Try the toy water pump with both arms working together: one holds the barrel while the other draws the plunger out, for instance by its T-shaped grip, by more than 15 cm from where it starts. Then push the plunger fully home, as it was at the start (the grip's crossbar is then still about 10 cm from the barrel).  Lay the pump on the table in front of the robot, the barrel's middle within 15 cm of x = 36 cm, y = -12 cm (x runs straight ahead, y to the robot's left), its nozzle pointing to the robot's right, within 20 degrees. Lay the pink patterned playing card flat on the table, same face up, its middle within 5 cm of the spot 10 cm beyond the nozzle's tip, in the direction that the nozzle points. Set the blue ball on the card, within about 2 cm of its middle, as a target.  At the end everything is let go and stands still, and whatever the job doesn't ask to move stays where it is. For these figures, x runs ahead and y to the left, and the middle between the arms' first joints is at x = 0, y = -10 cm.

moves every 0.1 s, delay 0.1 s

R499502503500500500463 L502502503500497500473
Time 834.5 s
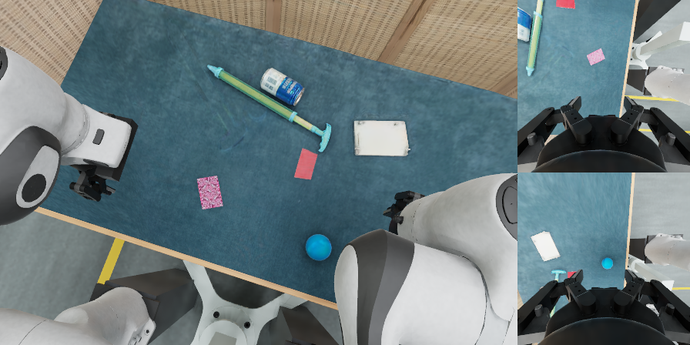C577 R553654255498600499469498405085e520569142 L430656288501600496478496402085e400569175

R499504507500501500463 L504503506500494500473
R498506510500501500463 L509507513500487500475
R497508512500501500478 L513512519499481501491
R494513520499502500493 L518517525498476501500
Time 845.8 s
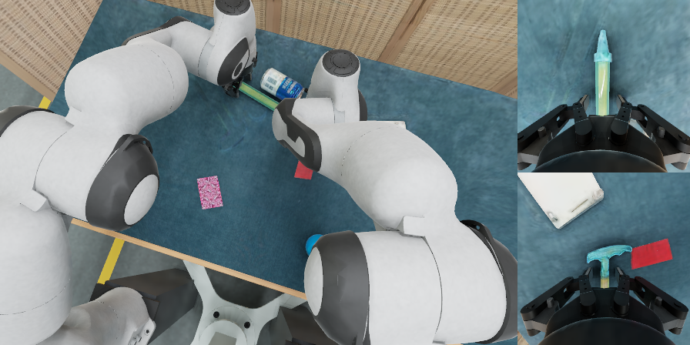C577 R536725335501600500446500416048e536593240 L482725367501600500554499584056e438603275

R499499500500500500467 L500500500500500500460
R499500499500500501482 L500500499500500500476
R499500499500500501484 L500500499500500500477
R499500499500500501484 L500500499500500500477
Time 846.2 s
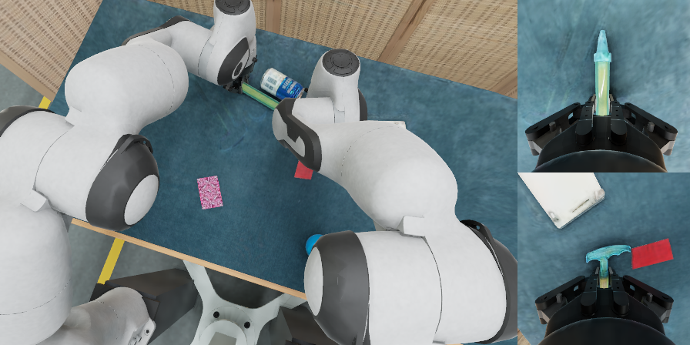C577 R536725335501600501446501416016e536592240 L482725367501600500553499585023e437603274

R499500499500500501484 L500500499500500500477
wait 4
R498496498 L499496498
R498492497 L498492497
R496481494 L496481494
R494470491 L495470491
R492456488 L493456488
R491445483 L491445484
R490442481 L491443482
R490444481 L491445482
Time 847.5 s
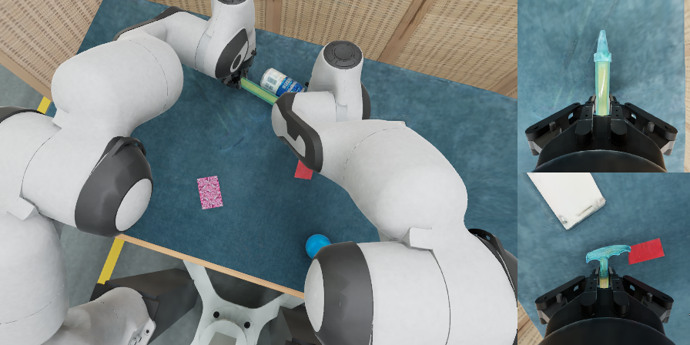C577 R535718336501600501446502416016e535589237 L482718367501600501553499585023e437600272

R491456482 L493458483
R493468484 L494470485
R498482483 L495483487
R503490481 L496491488
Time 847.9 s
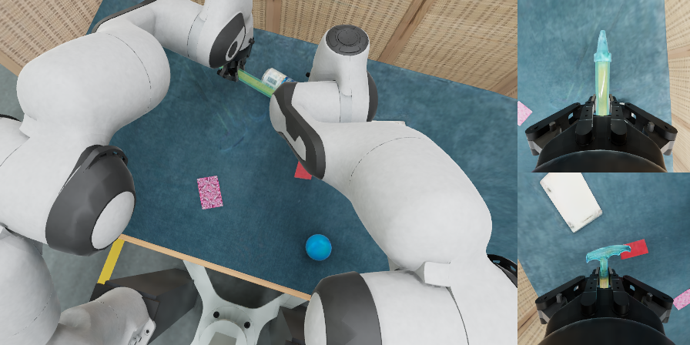C577 R534704334502600502446503416016e534582230 L480704366501600501553499585023e435592267

R515494475 L496495490
R527494469 L495495491
R537493464 L493494494
R544492461 L490493496
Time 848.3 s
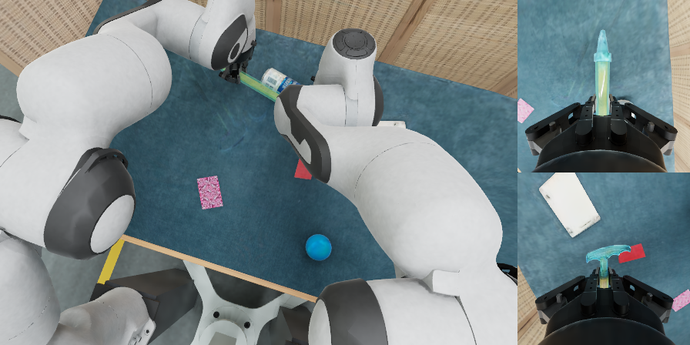C577 R538704330501600501446501416016e535580228 L482704364501600500553499585023e435591266

R541491463 L490492497
R541491463 L491493497
R542492463 L494495497
R540493466 L497497498
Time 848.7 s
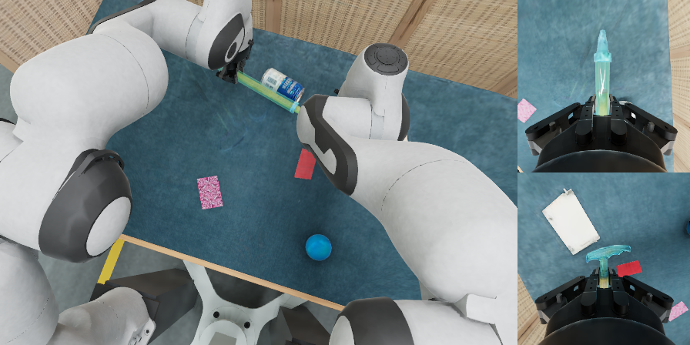C577 R548703324501600500447501415016e538577224 L480703363501600500552499585023e434590266

R542494465
R544495466
R541495468 L501502500
R542494468 L502502501
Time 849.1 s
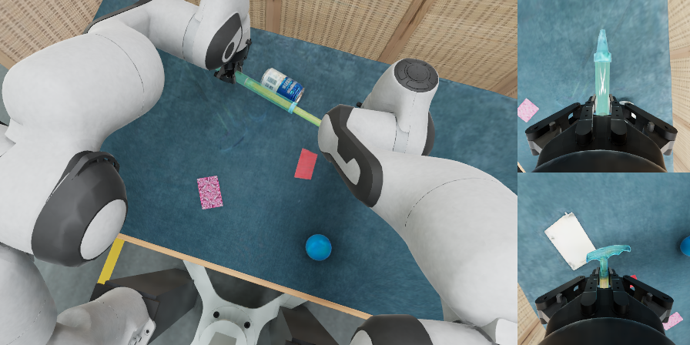C577 R560703315501600500447500415016e541574219 L479702363501600500552499586023e434588265

R542493468 L502502501
R536492472 L502502501
R529492477 L502502501
R518492484 L501502501
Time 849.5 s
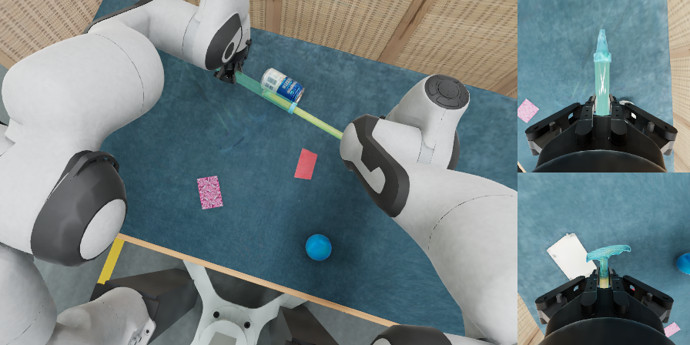C577 R570704308501600499447500415016e543573216 L479702362501600500553499585023e434588265

R509492489 L501502501
R505492493 L501502501
R504492494 L501502501
R499492497 L501502501
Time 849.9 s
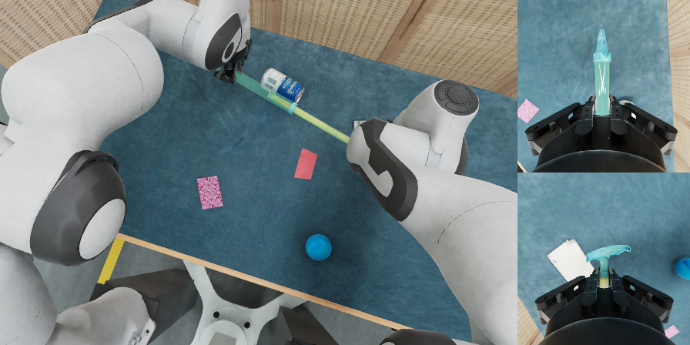C577 R574704306501600499446499416016e544572215 L479702362501600500553499585023e433588265

R495492500 L501502501
R482492509 L501502501
R470492517 L501502501
R471492517 L502502500
R463493523 L505502499
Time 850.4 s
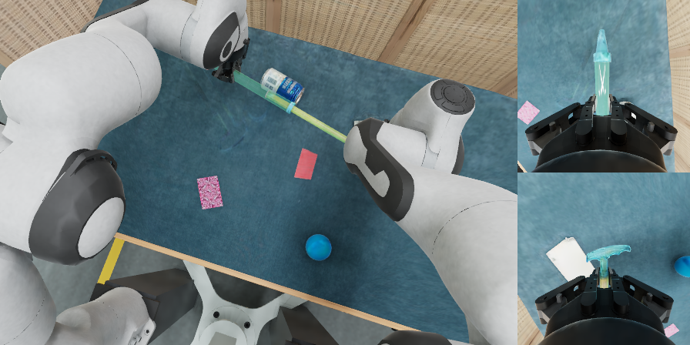C577 R572704306500600499446500416016e543572215 L478702363501600500553499584023e433588265

R458493528 L507502498
R455494531 L507502498
R451495535 L506502498
R450498536 L504502499
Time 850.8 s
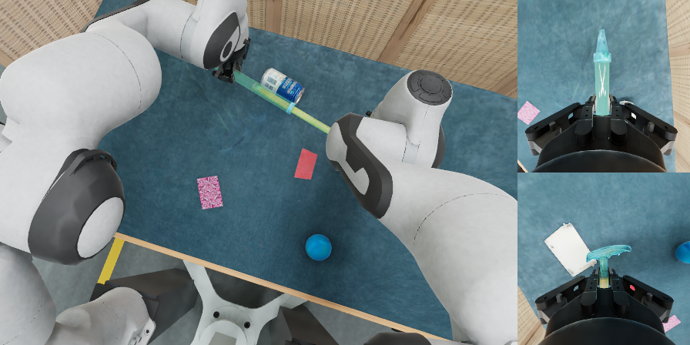C577 R561702312501600501445501416016e540573216 L479702363502600500554499584023e433588265

R453499536 L502502500
R453500536 L501502501
R455501535 L500502501
R459500532 L499501502
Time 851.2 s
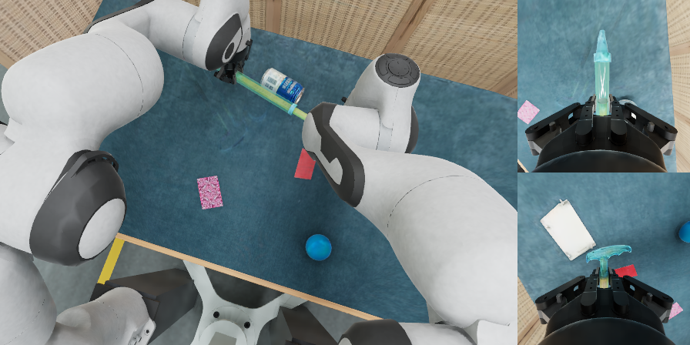C577 R550702318500600501445501416016e538574220 L479702362502600500555499584023e433588265

R469500525 L499500502
R474500522 L499499502
R477499519 L500499502
R477499518 L500499502
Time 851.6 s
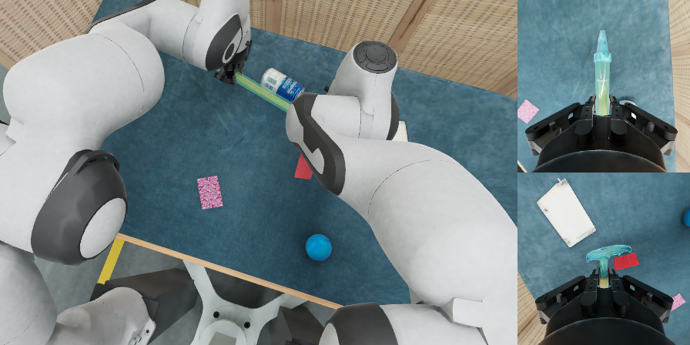C577 R541702325499600501446501416016e536577224 L479703362501600500554499584023e434589265

R478499517 L500499502
R480499515 L500499502
R482499514 L500499502
R483499513 L501499502
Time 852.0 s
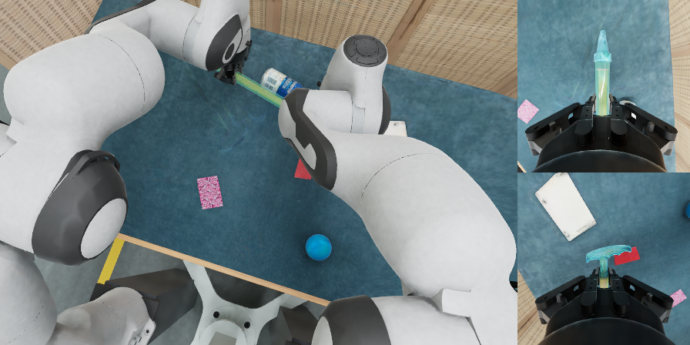C577 R537702327499600501446500416016e535578225 L479703362501600500553499585023e434589265

R483499513 L501499502
R484500512
R485500511
R485500510
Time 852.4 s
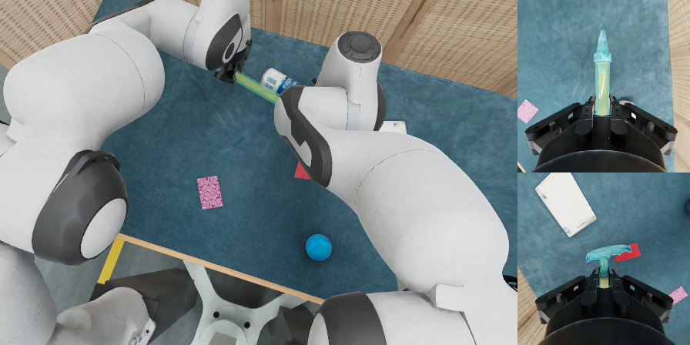C577 R535702329499600502446501416016e534579226 L479702363501600500553499585023e434589265

R487501509
R489501508
R490501507
R490501506
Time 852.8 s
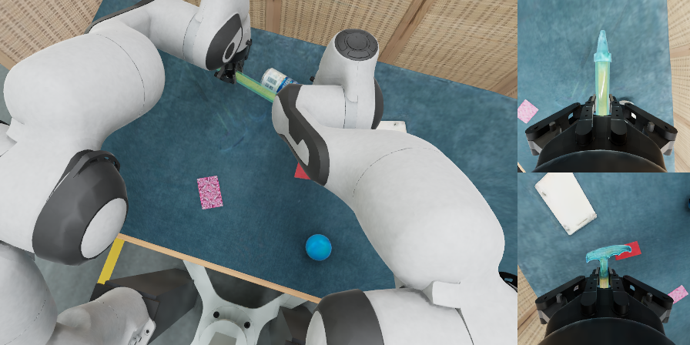C577 R534702330499600502446501416016e534579227 L479702363501600500553499585023e434589265

R490500506
R491501505
R494501503
R497501502
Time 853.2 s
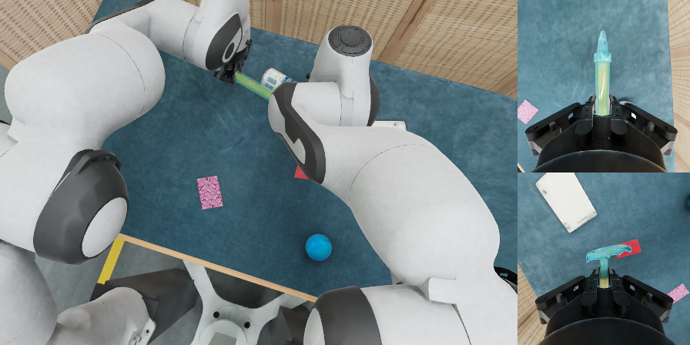C577 R532701331500600501446501416016e534580228 L479703363501600500553499585023e434589265

R498501501 L503498499
R498501501 L503498499
R498501500 L503498498
R498502500 L502498498
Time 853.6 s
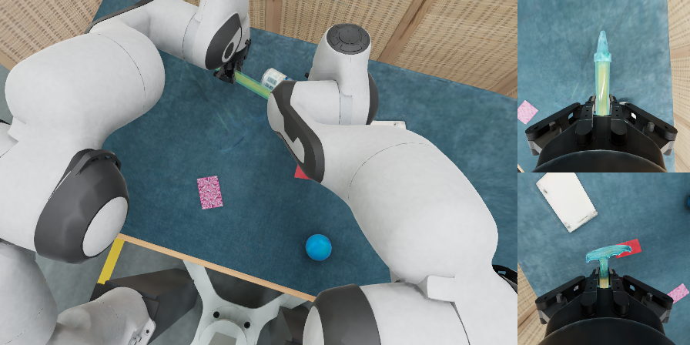C577 R532701331500600501446501416016e534580228 L479703363501600500553499585023e434589265

R498502500500500500532 L502498498
R498502500500500500532 L502498498
R498502500500500500532 L502498498
R499501500500500500523 L501498498
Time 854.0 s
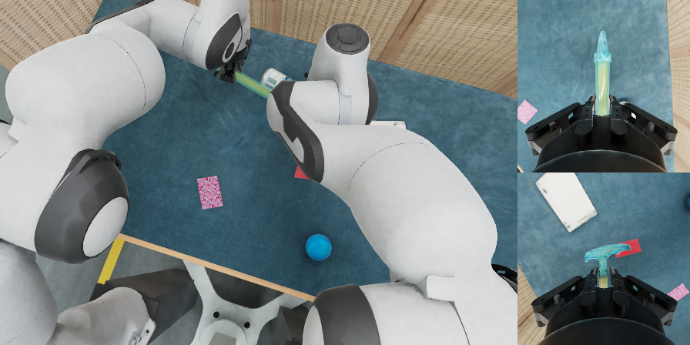C577 R531702331500600500446500416031e533580228 L480703363501600501553499585023e434589265

R504501500500500500511 L497499500
R508500499 L493499501
R509500499 L493499501
R508500499 L493499501
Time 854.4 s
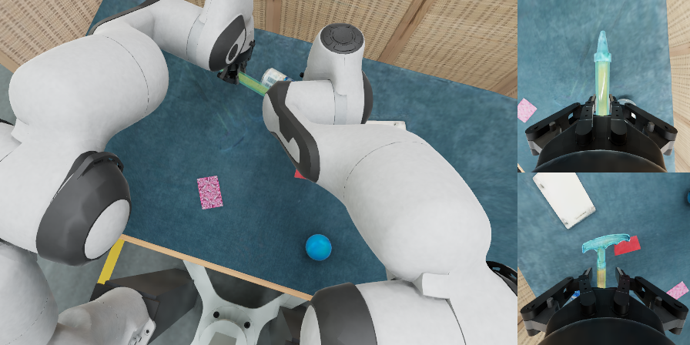C577 R530702332500600500446500416048e533580228 L481703362501600501553499585023e434589265

R506500499 L495499500
R503500499 L497499499
L499499498
L500499498
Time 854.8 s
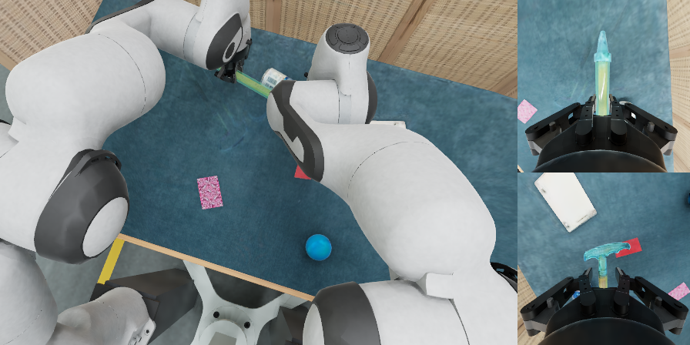C577 R532702332500600500445500417048e534580228 L479703363501600501552499585023e434589265

R500492498 L500499498
R501484497 L500499498
R505471491 L500499498
R510460484500498500500 L500499498
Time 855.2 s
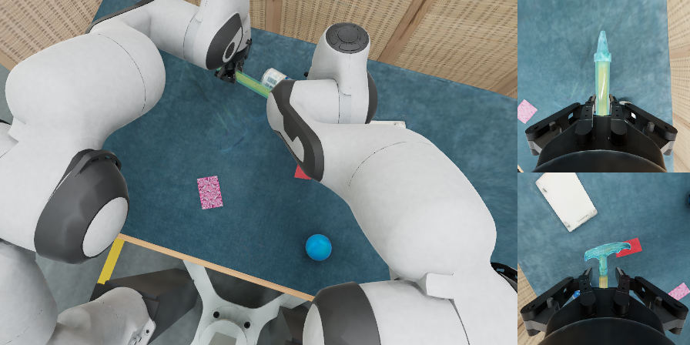C577 R532701332500600500446500416048e534580228 L479703363501600501552499585023e434589265

R512457480 L500499498
R518460470 L500499497500503500490
R521468461500498501500 L501499495500505500490
R523475454 L501499494500506500490
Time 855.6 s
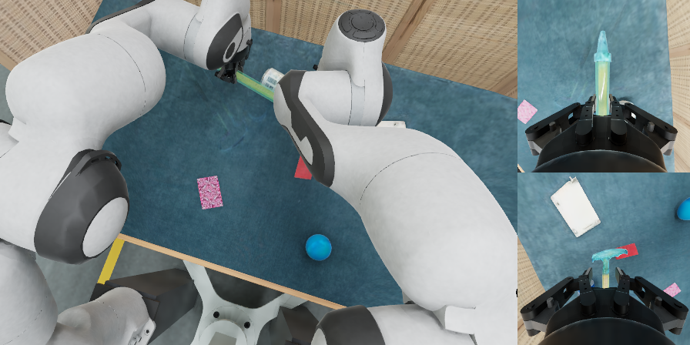C577 R536692331501600501447501415048e534577224 L480703363501600501553499585023e434589265

R525482449499498501500 L501499491500509500490
R524486447500498502500 L501499488500512500490
R524489447500497502500 L501499486500514500490
R514491459501498503500 L499498489501510500490
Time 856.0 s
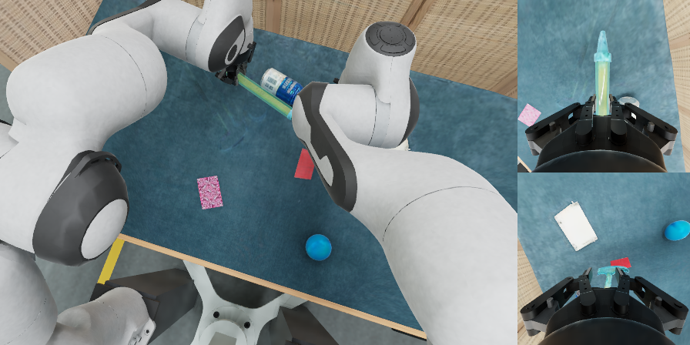C577 R546687319503600499450501414048e535571214 L481703361502600500562499579023e434589265

R514492460502499503500 L499498489501511501490
R515492460502499503500 L499498489502513501490
R520492456502498503500 L500499488502516501490
R514492464502499503500 L499499491502512500490
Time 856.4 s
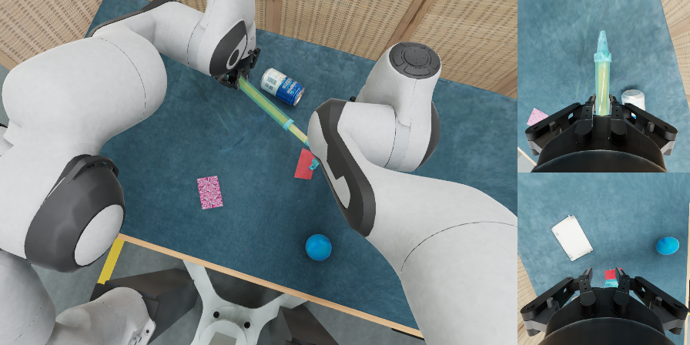C577 R552687311503600498452500412048e535568208 L482703358502600499570500572023e434587264

R515491462503499503500 L498499490502512500490
R516491460503499503500 L498499490502514501490
R519492456503498503500 L498499488502516501490
R513493464503499503500 L498499491502512501490
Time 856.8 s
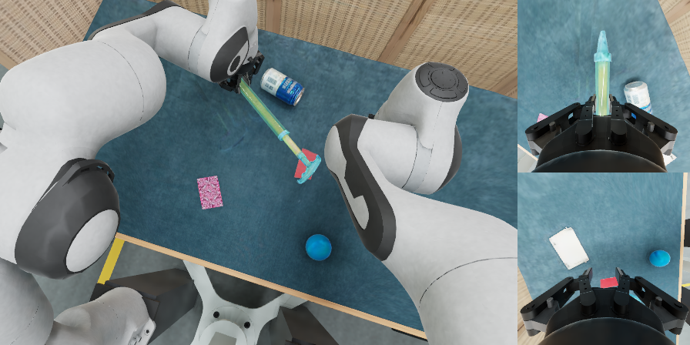C577 R561686301502600498454499411048e536565201 L484703355502600498580500559023e433586262

R514492463503499503500 L499498490502512500490
R515492462503499502500 L499498490502514500490
R519492458503498502500 L499499488502516500490
R513493465503499502500 L497499491502512501490
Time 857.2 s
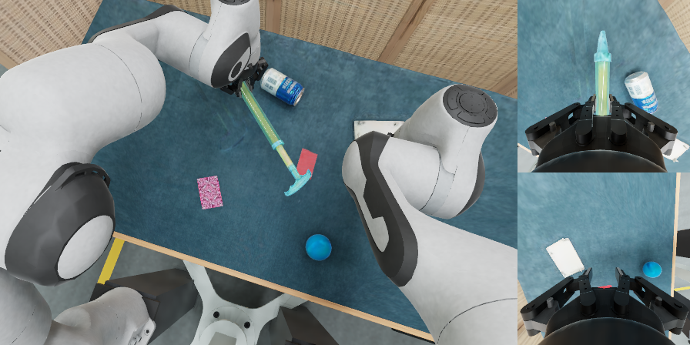C577 R568685292502600498456499410048e535563194 L485703352502600498588499548023e433585261

R514493463503499502500 L498499491502513501490
R515493462503499502500 L498499490502514501490
R519493458503498502500 L499499489502516501490
R513494466503499502500 L498499491502512500490
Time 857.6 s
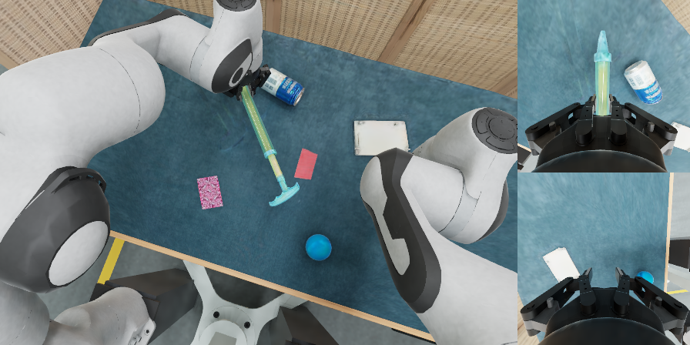C577 R575684283502600498458498409048e535562189 L486703349502600497594499535023e432583260

R514494465503498501500 L498498491503512500490
R515494463503498501500 L498498490503514500490
R519494459503497501500 L499498489502516501490
R514494466503498501500 L498499491502512501490
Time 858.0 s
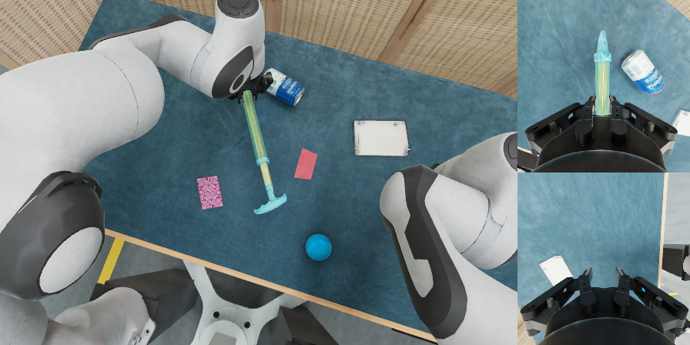C577 R582684274500600498460498408048e535561183 L488703346502600498598499521023e432582259

R516493464503498500500 L498499491502512501490
R517493462503498500500 L498499491502514500490
R520494458502497499500 L499499489502516500490
R514494465502498499500 L498499492502512500490
